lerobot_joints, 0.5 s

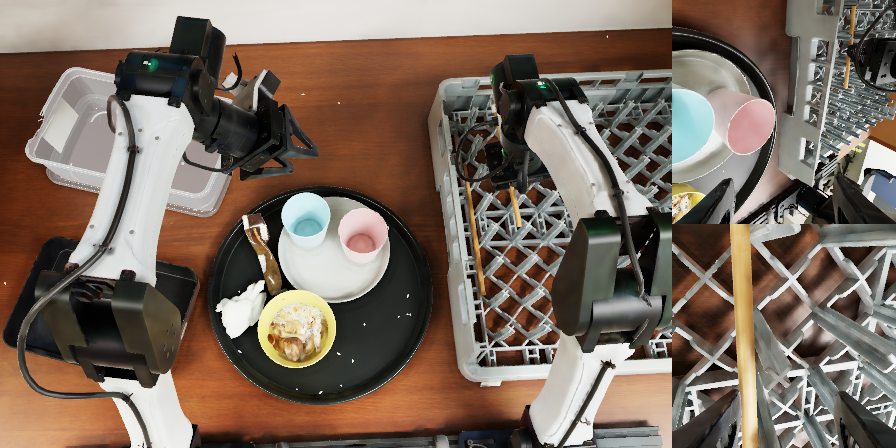R joints 2 119 98 -67 18 -1, 410 -286 92, 4 -30 -95, 5 -95 30, 46. L joints -9 116 115 -80 44 -17, 388 66 233, -1 -70 -71, 7 -71 70, 49. Camera 33 28 902, 36 -1 -93, -4 -100 0
{"right_j1.pos": 2.0, "right_j2.pos": 119.2, "right_j3.pos": 97.7, "right_j4.pos": -67.4, "right_j5.pos": 17.8, "right_j6.pos": -0.8, "right_grip.pos": 49, "left_j1.pos": -9.0, "left_j2.pos": 116.0, "left_j3.pos": 115.4, "left_j4.pos": -80.3, "left_j5.pos": 43.8, "left_j6.pos": -17.3, "left_grip.pos": 51}

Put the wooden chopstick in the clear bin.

{"right_j1.pos": 4.3, "right_j2.pos": 119.1, "right_j3.pos": 97.4, "right_j4.pos": -67.8, "right_j5.pos": 23.0, "right_j6.pos": 3.2, "right_grip.pos": 14, "left_j1.pos": -9.0, "left_j2.pos": 116.0, "left_j3.pos": 115.4, "left_j4.pos": -80.3, "left_j5.pos": 43.8, "left_j6.pos": -17.3, "left_grip.pos": 50}
